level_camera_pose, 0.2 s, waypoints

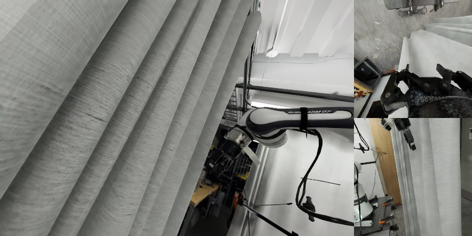R 190 51 582, -23 97 13, -67 -6 -74, 88. Camera 495, -9 -19 98, 91 -42 0
R548513395477597513433494426088

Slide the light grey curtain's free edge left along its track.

R553506401461588527437496423088
